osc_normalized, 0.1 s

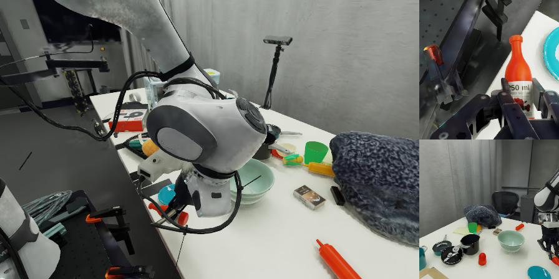R 319 -71 58, -29 42 -86, 84 54 -2, 29. Camera 212 -412 470, 47 72 -50, 84 -55 0

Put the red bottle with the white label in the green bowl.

[0.065, -0.006, 0.067, 0.000, 0.000, 0.000, 0.99]
